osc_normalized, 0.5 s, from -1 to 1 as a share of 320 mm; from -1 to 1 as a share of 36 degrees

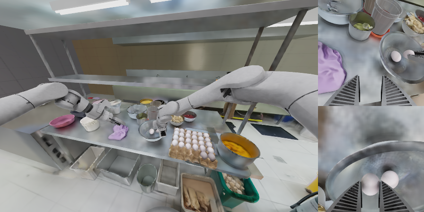R 644 35 94, 56 12 -82, -22 98 0, 36. L 589 313 199, 42 -44 -79, -33 -89 31, 45. Base. Camera 45 24 631, 89 0 -46, 0 -100 0

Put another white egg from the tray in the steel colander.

[-0.001, 0.005, -0.048, 0.003, 0.001, -0.004, 0.14, 0.000, 0.000, 0.000, 0.000, 0.000, 0.000, 0.25, 0.000, 0.000, 0.000]
